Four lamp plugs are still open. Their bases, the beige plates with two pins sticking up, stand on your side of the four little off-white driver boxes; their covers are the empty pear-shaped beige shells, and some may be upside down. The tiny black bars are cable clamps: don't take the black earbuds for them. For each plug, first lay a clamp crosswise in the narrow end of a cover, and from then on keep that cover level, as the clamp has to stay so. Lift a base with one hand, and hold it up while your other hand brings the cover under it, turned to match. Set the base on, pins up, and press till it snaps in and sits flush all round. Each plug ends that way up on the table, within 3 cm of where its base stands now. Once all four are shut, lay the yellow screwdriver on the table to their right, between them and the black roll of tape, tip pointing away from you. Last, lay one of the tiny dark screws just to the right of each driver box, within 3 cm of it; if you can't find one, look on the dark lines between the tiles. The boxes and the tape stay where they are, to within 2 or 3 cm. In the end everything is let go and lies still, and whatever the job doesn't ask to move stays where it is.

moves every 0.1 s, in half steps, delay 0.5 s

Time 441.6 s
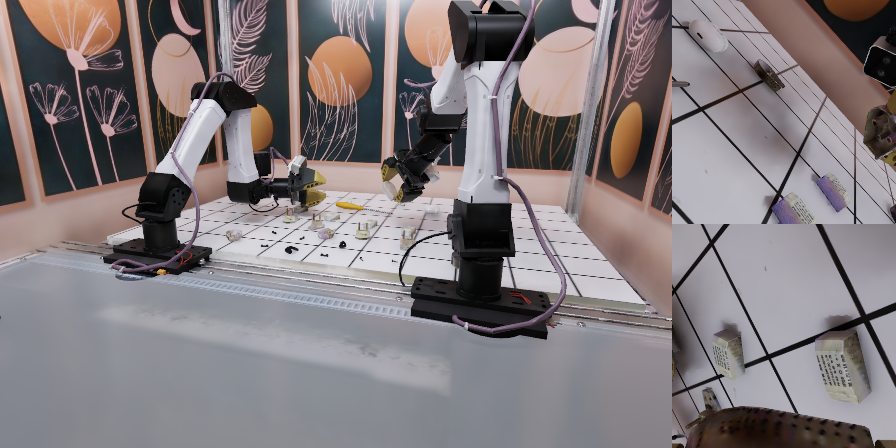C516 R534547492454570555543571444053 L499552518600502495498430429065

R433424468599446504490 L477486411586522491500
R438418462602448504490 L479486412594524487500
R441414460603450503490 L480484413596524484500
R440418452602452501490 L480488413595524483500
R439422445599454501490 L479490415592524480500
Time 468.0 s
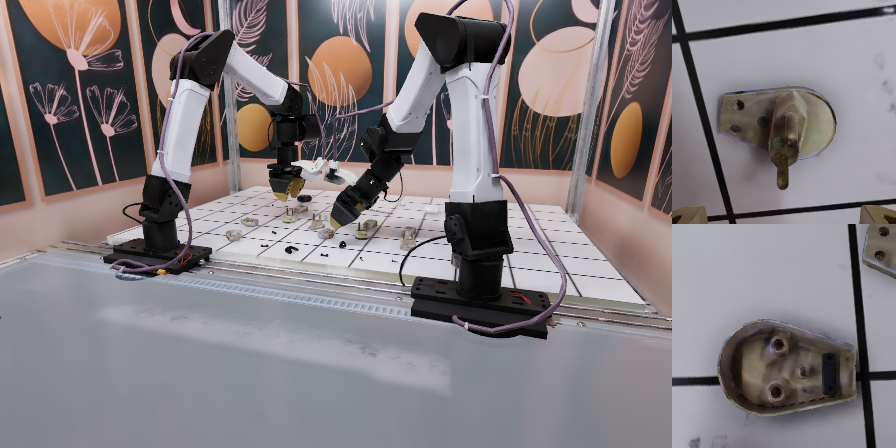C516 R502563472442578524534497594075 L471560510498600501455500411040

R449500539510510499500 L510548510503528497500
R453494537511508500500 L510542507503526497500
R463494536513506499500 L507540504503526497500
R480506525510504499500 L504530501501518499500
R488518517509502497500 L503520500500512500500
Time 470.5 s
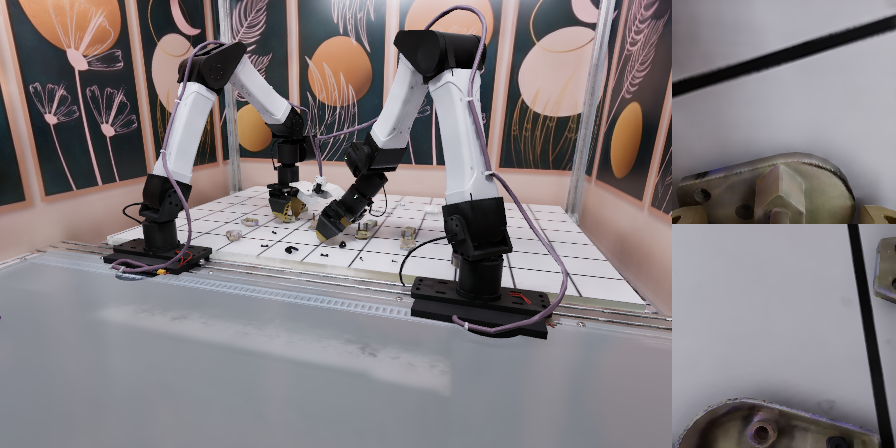C516 R495572475444578526540498591075 L471573510498600501440499420040

R501502499500500500460 L499498499500500500488
hold
hold
R506454497501500501490
R507408496504500501490
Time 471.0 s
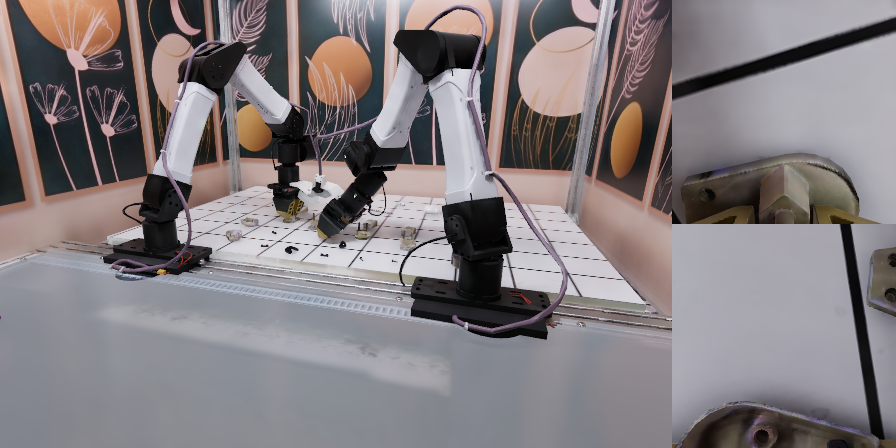C516 R495571476444578527540498591054 L471573510498600501440499420012

R530412485506502503490 L490448490499498499490
R550430477506504506490 L479396481
R556468471 L479360481501496496490
R557500467492506500490 L483342486507496493490
R527518476487504498490 L479342484507496493490
R504522485489502500490 L471350476504496496490
R499518490492500500490 L469352474504496496490
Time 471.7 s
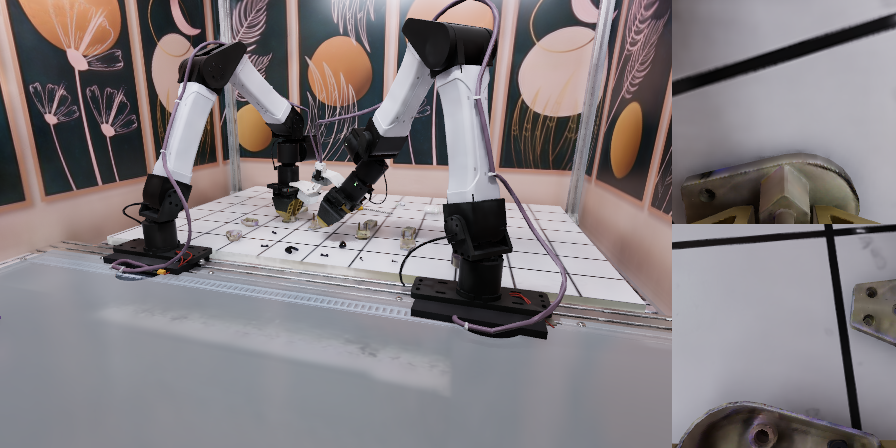C516 R495562476443576530540494591054 L471572509497600499440497420013

R502516490492502500490 L469350474506496494490
R502508493494502500490 L473356478507496493490
R500500494 L475362480507496493490
R500500494 L485398490504496496490
R500500494 L493432498
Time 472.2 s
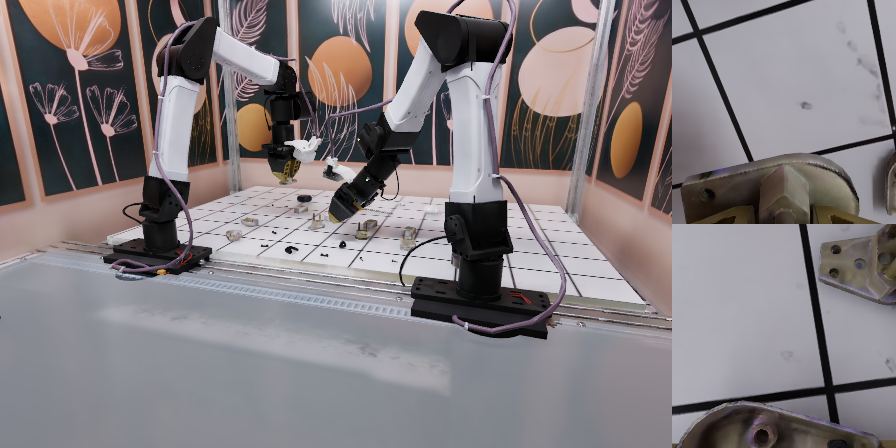C516 R502562475445577532544495590054 L470544508502600505440505420013

R500500494 L505466511500498500490
R501500496 L518488524501500499490
R501500496 L515500521
R501500496 L507500513
R501500496 L503498506
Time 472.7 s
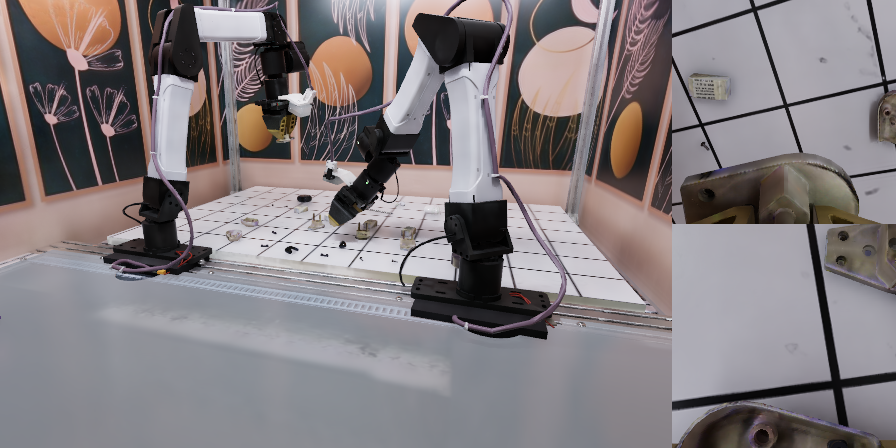C516 R502563475445578530544496590054 L470519508508599512441515421013

R501500496 L503496506
L503498506
L503496506
L503498506
L503498506
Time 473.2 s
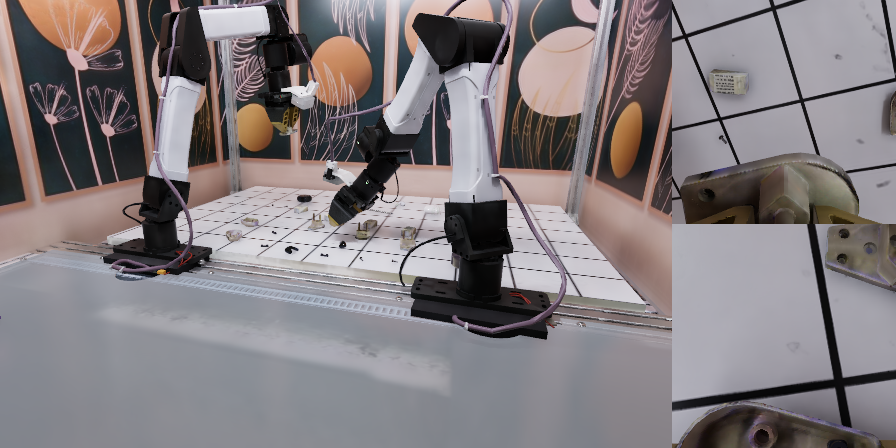C516 R502563474445578530544497590054 L472514510509599513441516421013

L501500504
L501500504
L501500504
L501500504
L501500504
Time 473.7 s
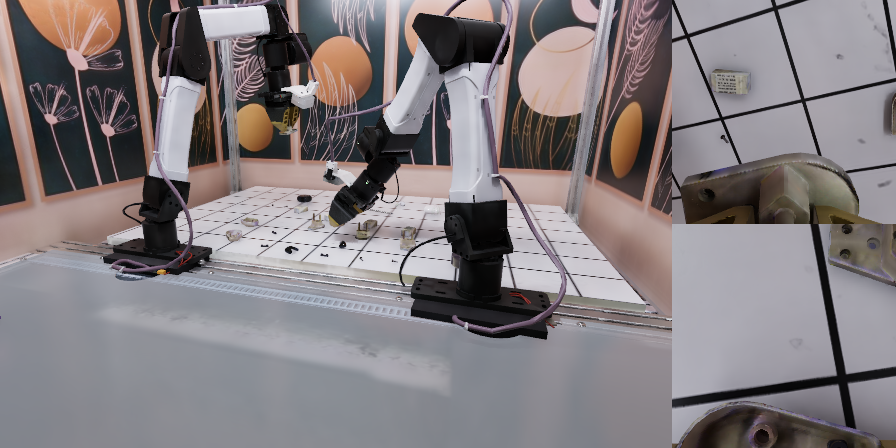C516 R502563474445578530545497589054 L472514510509599514441516421013

L501500504
L503500503
hold
R489494500493504496490
R479492501485510490490
R459474526486512491490
R447464554493514493490
R442480590499520496490
R439502607500526494490
R407514593507528499490
R374512572515528504490
R369548549511522506490
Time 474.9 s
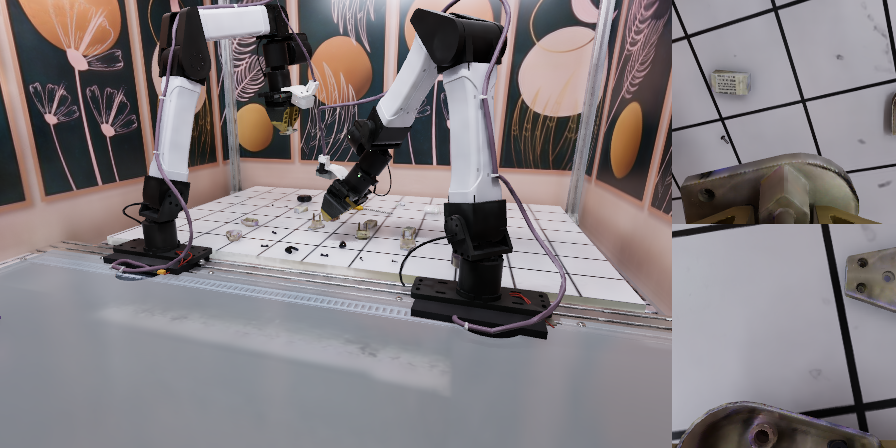C516 R497559475446580528546500589054 L472514510509599514441516421013

R379580551508518506490
R442594578500512500490
R494592595493506496490
R520550609
R530522605
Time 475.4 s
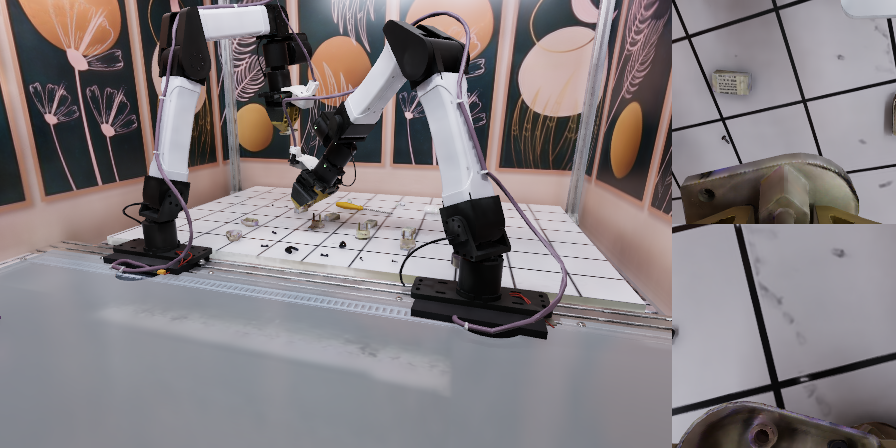C516 R478557488449579534553498584054 L472514510509599514441516421013

R519512577504500501490
R506514555504496501490
R504522530503498500490
R504522518503500497490
R501522510
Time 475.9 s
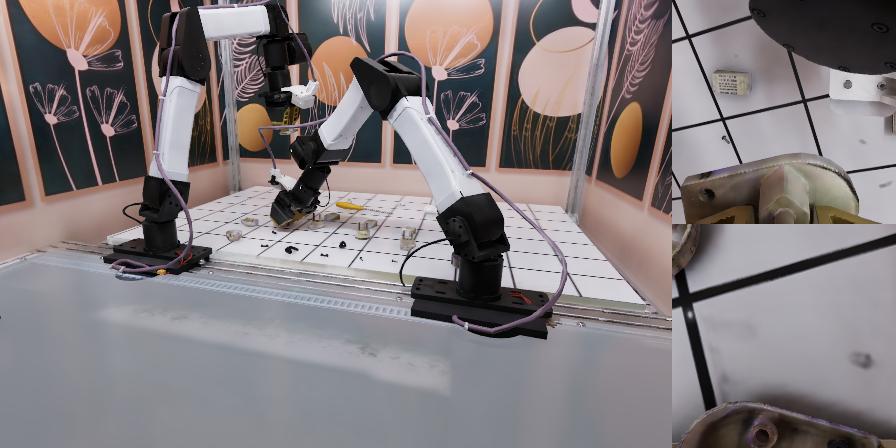C516 R468571501450580534558500582054 L472514510509599514441516421013

R503522511
R505522511
R505522511
R505522511
R505522511
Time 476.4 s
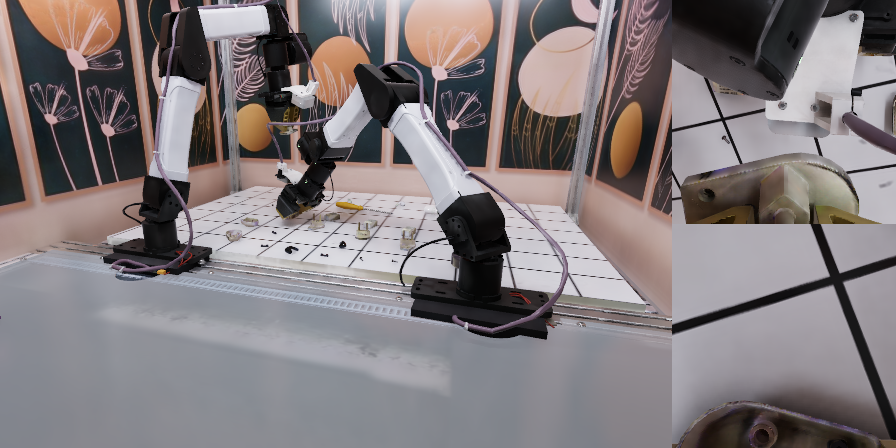C516 R470569509450578537559499581054 L472514510509599514441516421013

R503522511
R501518510
R500506511
R501500510
R501500510
R501500507
R501500504
R503498503
hold
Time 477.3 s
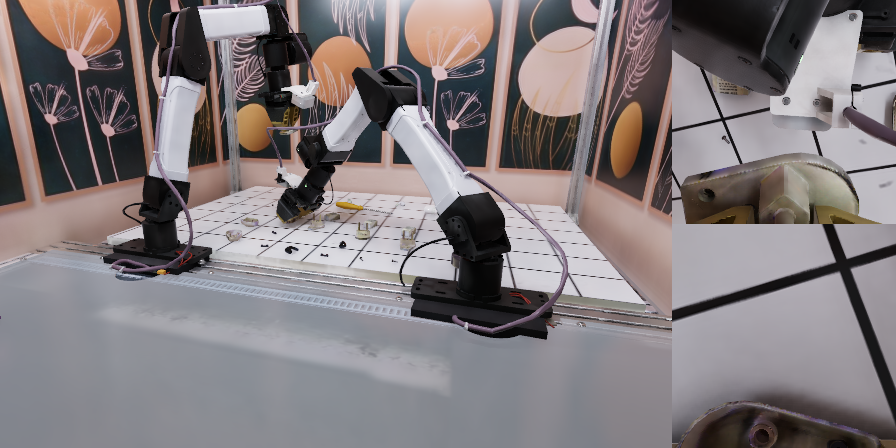C516 R470571509450579537558499582054 L472514510509599514441516421013

hold
R501500501501500501523
R501500501501500501523
R500500500501500501520
hold
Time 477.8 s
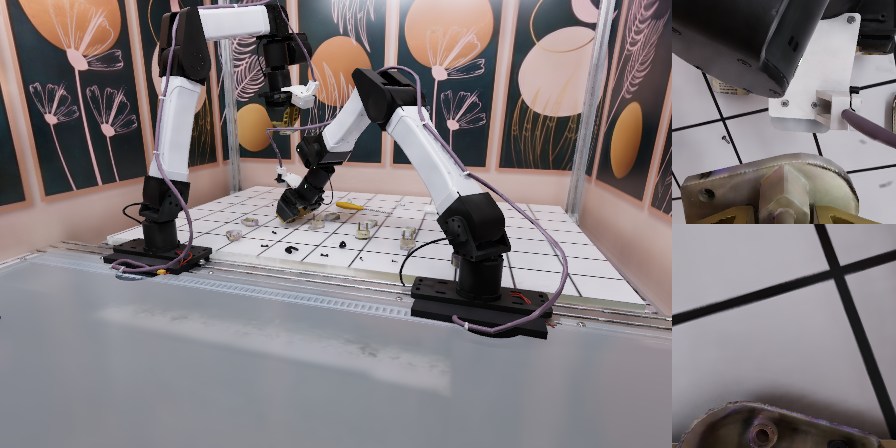C516 R469571510450578537558498581054 L472514510509599514441516421013

R500502494
R500504494
R514450483506496506500
R526394472514494512500
R544392457510494507500
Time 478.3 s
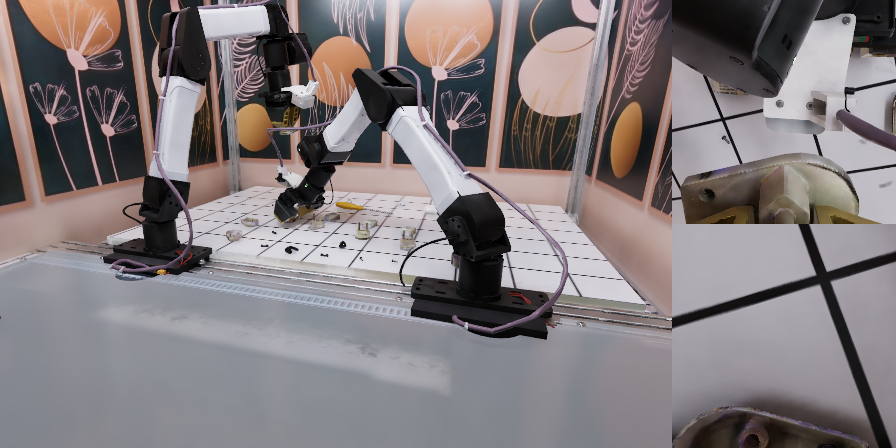C516 R470571511450578539559497581076 L472514510509599514441516421013

R549392458507496507500
R543412436497492494500
R547442402485490479500
R577458384476486470500
R613464381474488464500
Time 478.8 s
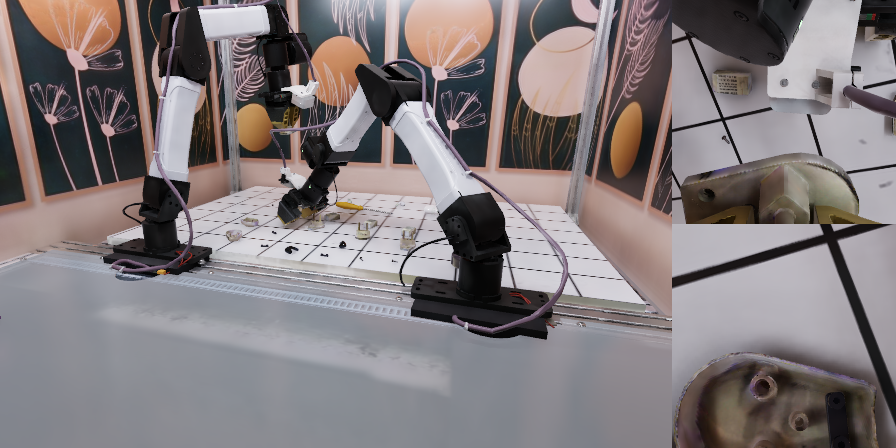C516 R474570507451578539559497581076 L472514510509599514441516421013

R632472386474486461500 L506498509510496490490
R642480396475484460500 L510496519519494482490
R635488392475484457460 L508518520517492483490
R623494380474484456460 L508526520516492485490
R576492357471486456474 L508574523506490494490
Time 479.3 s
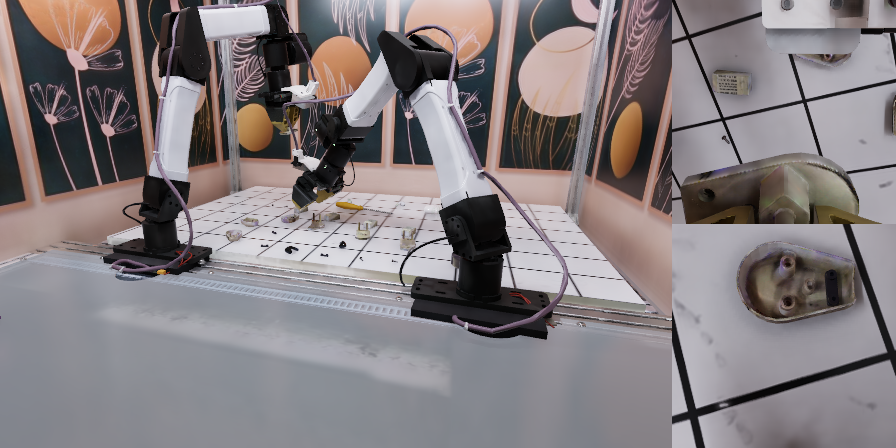C516 R483559498454581537557495582076 L472514510509599514441516421013

R538490344472488457494 L508620526494490503490
R489478354477490461500 L507634521491490506490
R460468366481490466500 L507636521490490507490
R451484378481494469500 L505630517491490506490
R454500383479498467500 L503624511493490504490
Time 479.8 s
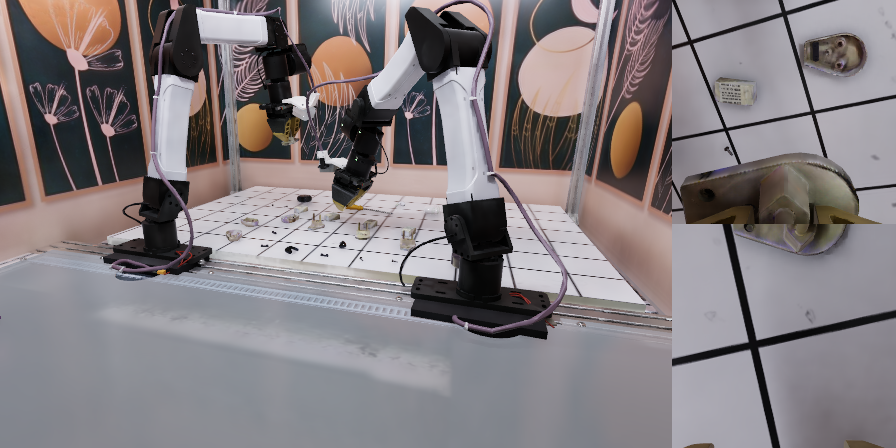C516 R508557480474594523549493587035 L473522511511598516442520421013

R471524389481500471500 L497606506494492503490
R487544392482500473500 L496590501494494503490
R504550427489502483500 L496564499497496503490
R506550458495502489500 L496548496497498503490
R509528486494504494500 L496528493496500504490
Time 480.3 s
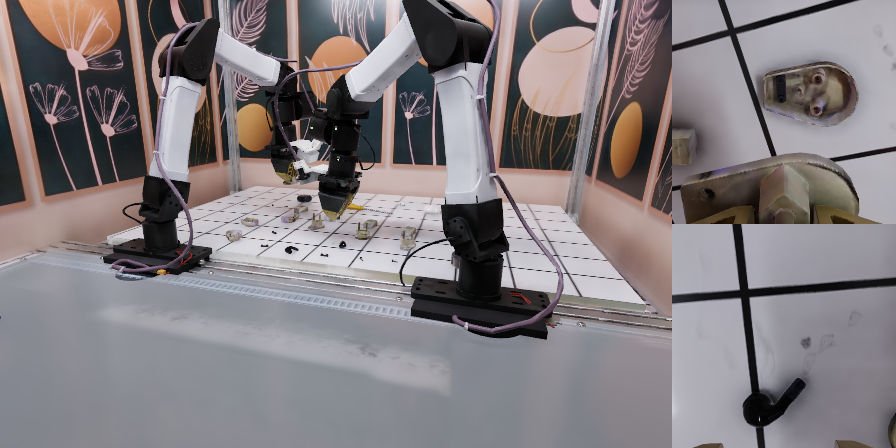C516 R500556456490599511536493593031 L472549512504600507443508418013

R507508496493504496500 L496516493494502506490
R510496493493504496500 L494510494494500506490
R511494489493502496500 L494506494496500504490
R510492490493502496500 L496502496
R510492490493502496500 L496500496
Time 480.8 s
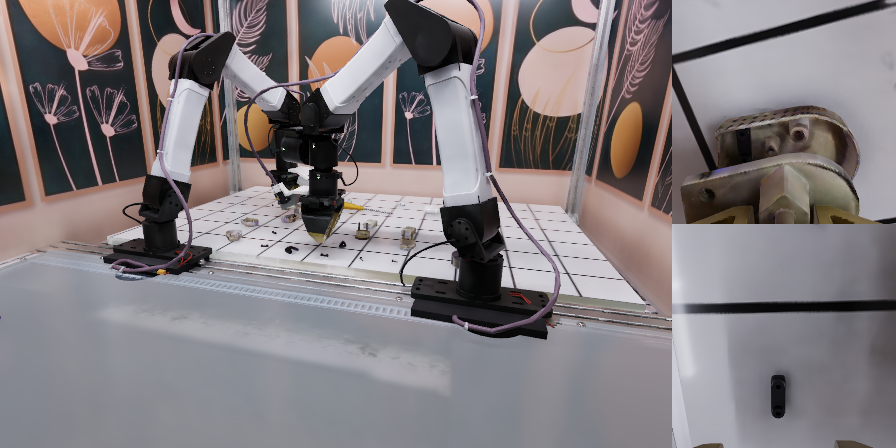C516 R495564442499600504531497595031 L471564510501600503443503418013

R509492489493502496500 L496500496
R509492489493502496500 L496500496
R509492489493502496500 L496498496
R509494489493502496500 L496498496
R509496489494502497500 L497496497
R507498490
R504500493
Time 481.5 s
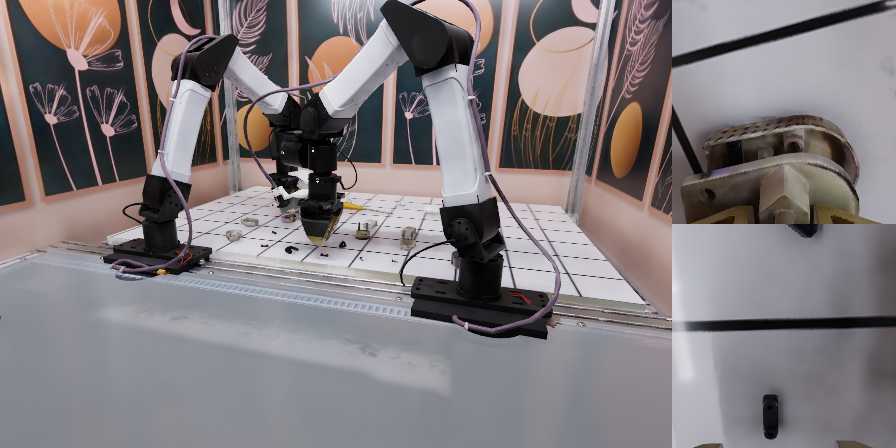C516 R494566443499600504532496595031 L471566510499600502443501418013

R501500496
hold
hold
hold
R497514503 L499506499499506501490
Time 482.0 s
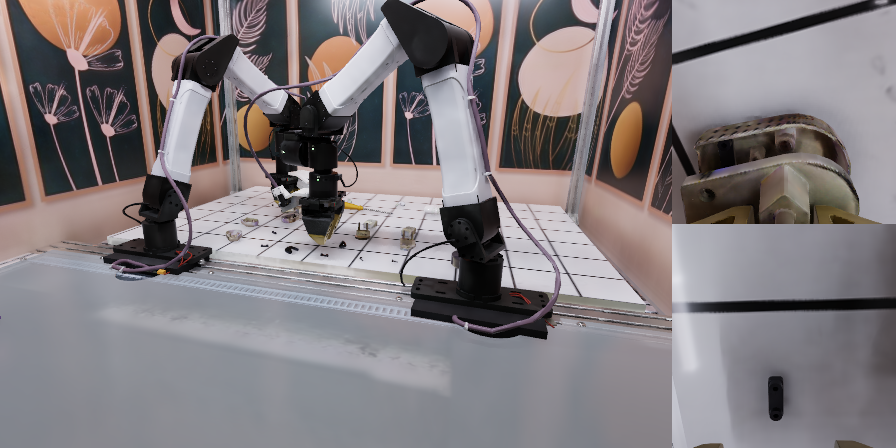C516 R495565442501600502532498595031 L471566510498600501443500418013

R493528507504500504500 L497512494497514503490
R496538507503502503500 L497518494496512504490
R497548506 L496520493494510506490
R497542506501500501500 L494520494494506506490
R496534504 L494518494496504504490
R493522507 L494520494
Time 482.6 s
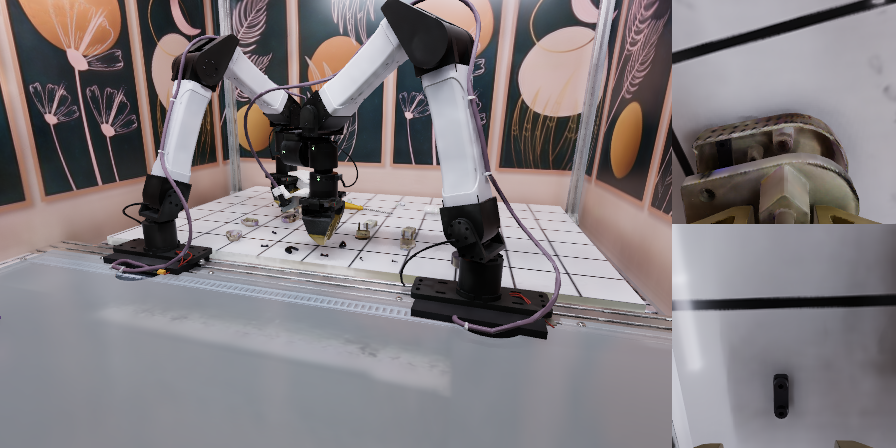C516 R496565442500600501533499595031 L470566509498600500443499418013

R493516504503500503500 L493526493500502500490
R493514507 L460580456481502515490
R494514506 L428632417464502532490
R494514506 L430626420464502532490
R493512507 L437612427467502529490
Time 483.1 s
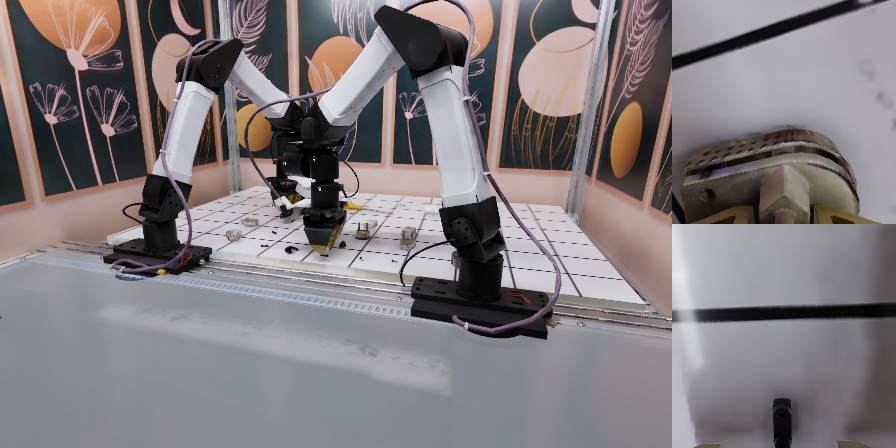C516 R497570441502600500533499594031 L470569509496600498440496420013

R496510504 L475542474491502508490
R497508503 L514476517513502490490
R499504501 L511468514511502492490
L506460509509502494490
L506462509509502494490
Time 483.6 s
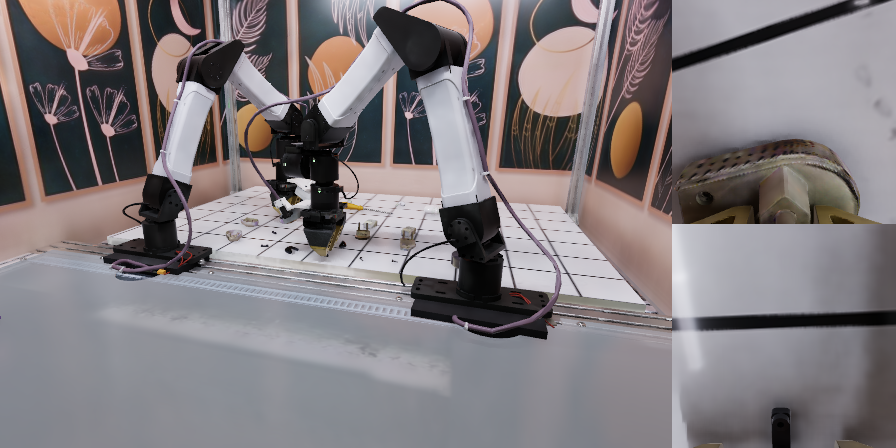C516 R496571441501600501533499594031 L469571508495600497440495420013

L504464507507502496490
L503468506507502496490
L501470504507502496490
L501472504507502496490
L501472504507502496490
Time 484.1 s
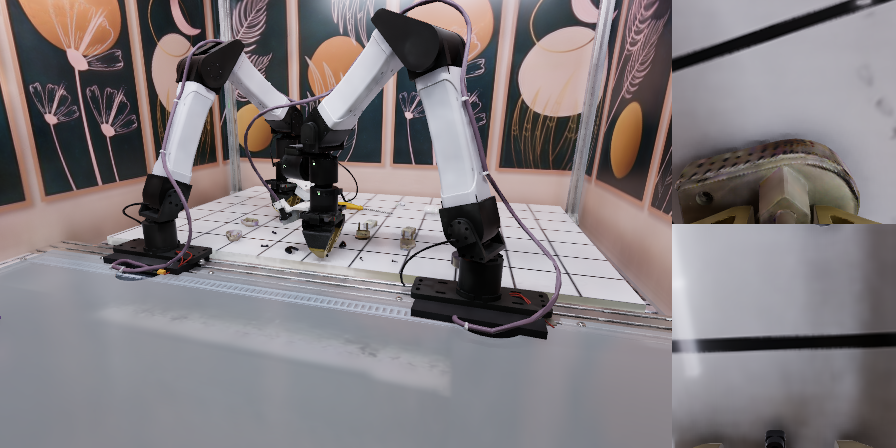C516 R496572442500600502533498594031 L470570508496600498440496420013

L501476504507502496490
L500486503
hold
hold
L499504499
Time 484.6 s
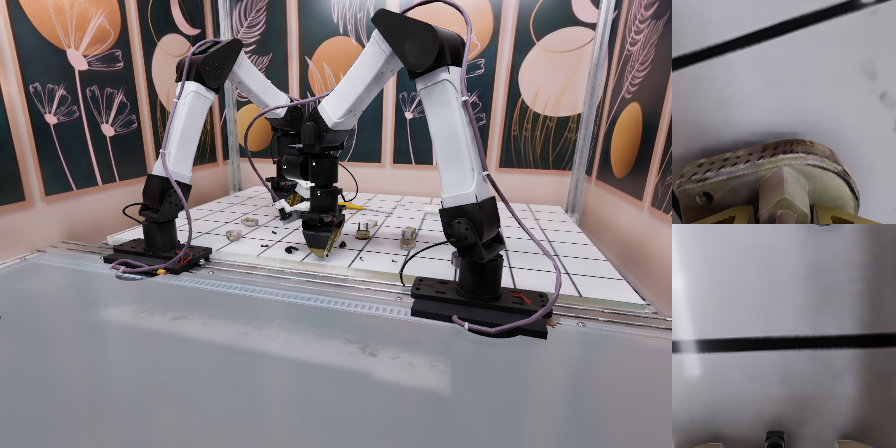C516 R496572442500600502534498594031 L470569509496600498440496420013

L499504499
L499504499
L499504499
L499504499
L500504497
L500504497
L500504497
R501500499501500499469 L500518497
R501500499501500499469 L501532496
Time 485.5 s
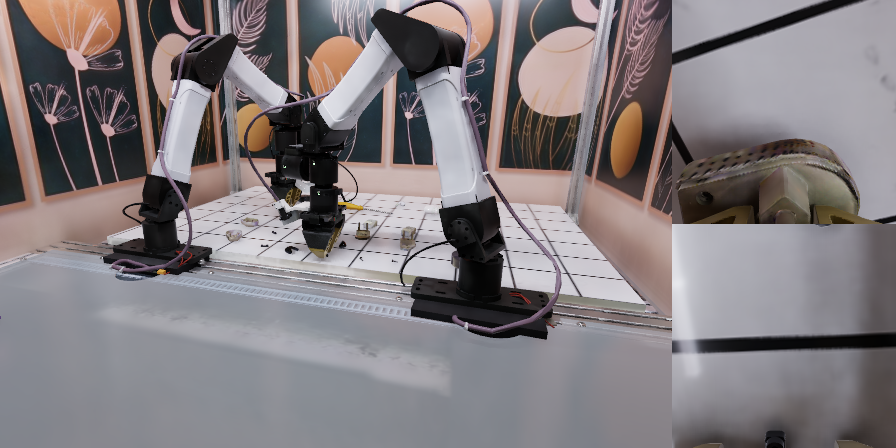C516 R496572442500600502534498594031 L470565510498600501439500421013

R507454493500496500490 L501538499
R512408486500494500500 L507538504
R532394508504490501500 L508530509
R542390537510488507500 L508524509
R571416565510488507496 L507522504
R592440575508488503496 L506522503
R604470575501488499496 L503522503497500500516
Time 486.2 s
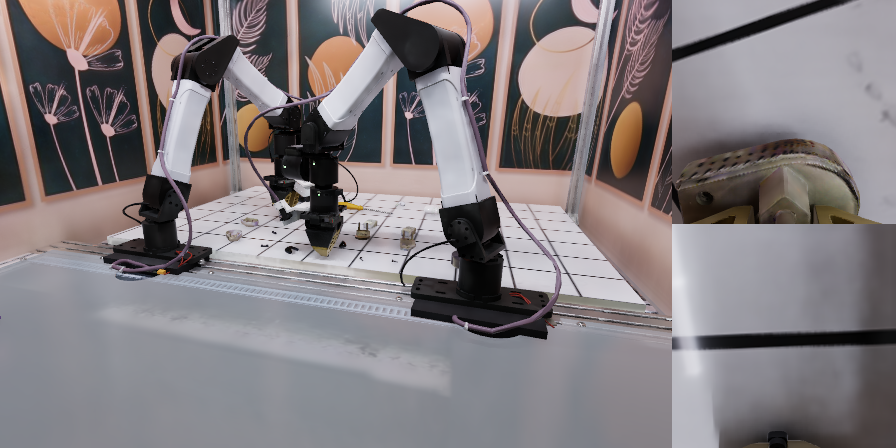C516 R496572441501600500533499594004 L469568508497600500439499421013

R604488572497486497496 L503522503496500501516
R604488572499486499496 L497474494497500500514
R602488574499486499496 L492422489
R604486569499486499496 L493402490501498499500
R605482571499488499496 L499392496504496496500
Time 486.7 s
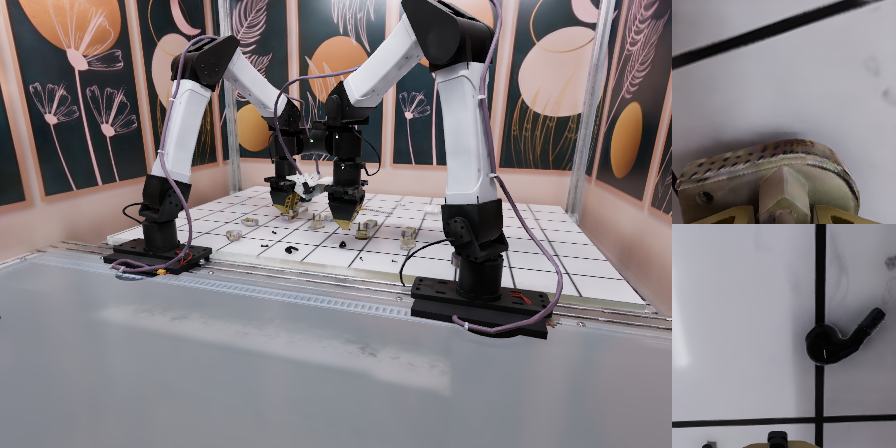C516 R510560450500600502534498594004 L470569509499600502439501421014

R605482568497488500496 L521402482503490494500
R608482568496488499496 L539418462500486497500
R607482564494488500496 L567448443497484500500
R607482561494488500496 L582472435494480503500
R604482555493490501496 L586488442496482501512
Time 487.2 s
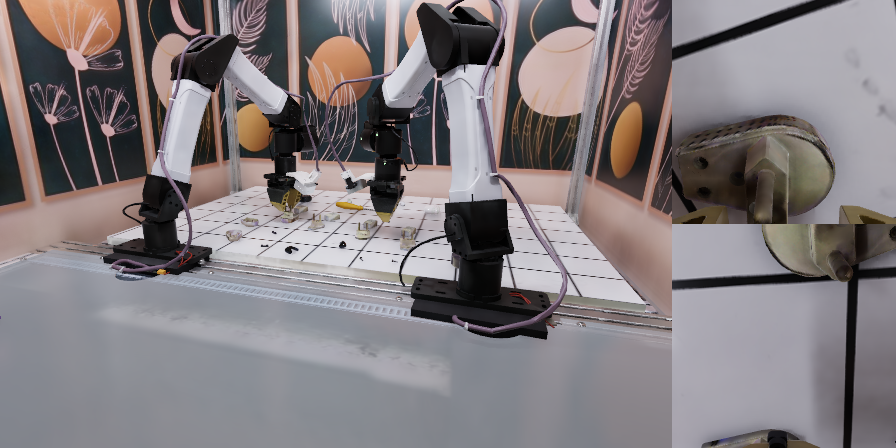C516 R533560466501600501536499593004 L470564509498600501439499421028

R601482552492490500496 L583500453499484499512
R594484548490490501496 L551520470499488499506
R590484541490492501496 L527534482500490497500
R583484537491492503496 L510524502499492499500
R579484532493494501496 L497516506497494503500
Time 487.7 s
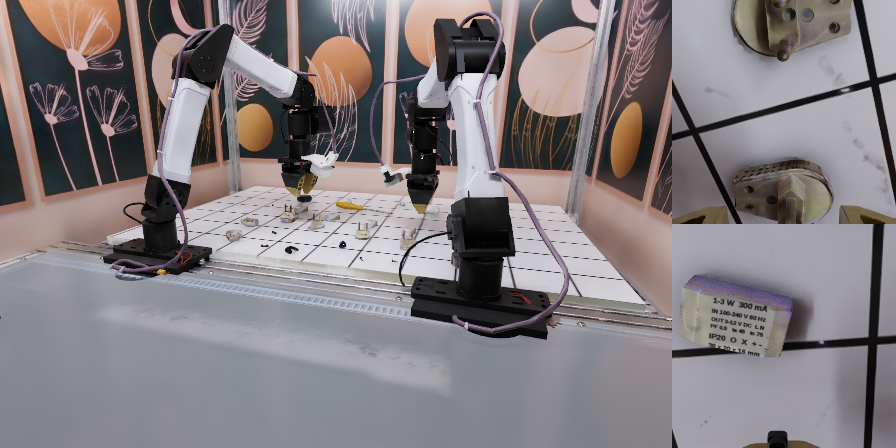C516 R554559480501600501537499593004 L481555502500600503440502420028

R567484535497494500496 L498504507
R556486535501494499496 L500496508
R535504525500496500496 L500494508
R518522516499498499496 L501494507
R506520503 L501494507
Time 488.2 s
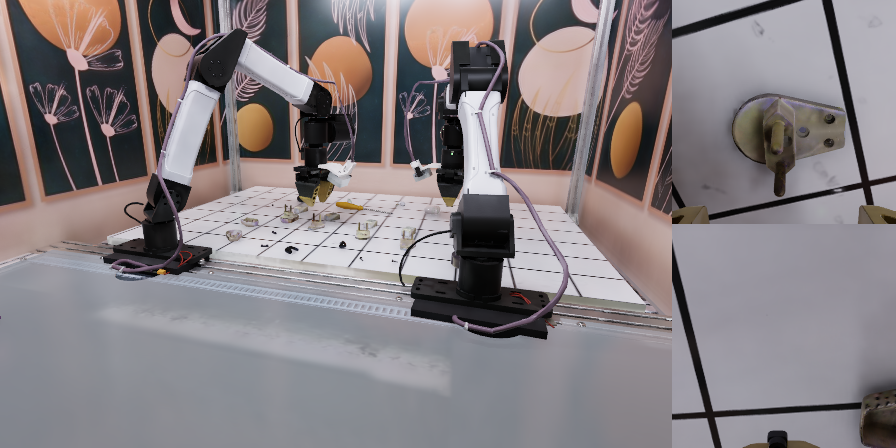C516 R577558495501600500539500592004 L490560495498600501442500418040

R501510501 L501494507
R503500503 L503492506
R503498503 L501492504
R501498504 L499496501
R503498503 L494498500
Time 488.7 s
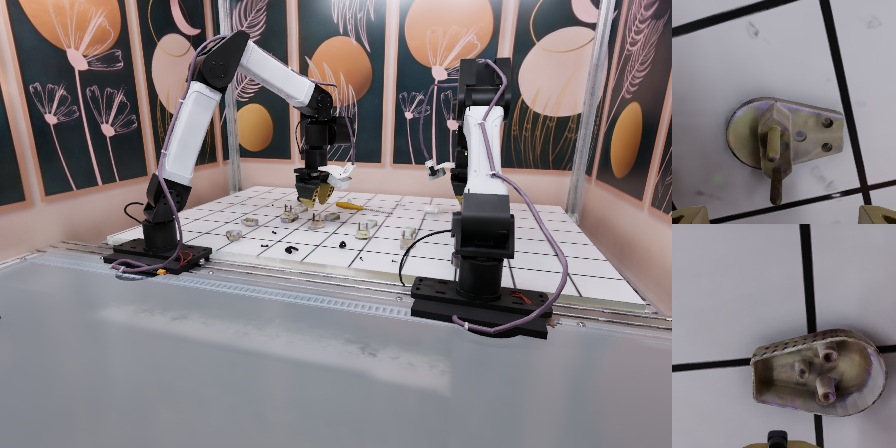C516 R586560502501600502539498592004 L490561495498600501442499418040

R501498504 L494500500
R501498504 L496500499
R501498504
R501498504
R501498504
